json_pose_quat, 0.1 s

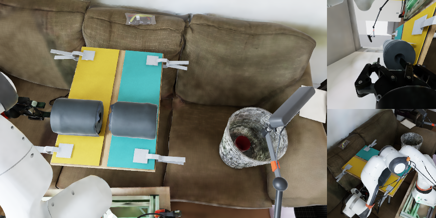R 360 168 631, -6 -100 3, -2 -3 -100, 74. Camera 3 -204 1413, 43 -6 -90, -1 -100 6
{"arm": {"position": [0.360, 0.168, 0.631], "rotation": [0.030, -0.014, -0.697, 0.717], "gripper": 0.074}}

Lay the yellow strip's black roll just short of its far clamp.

{"arm": {"position": [0.357, 0.139, 0.634], "rotation": [0.013, -0.012, -0.706, 0.708]}}
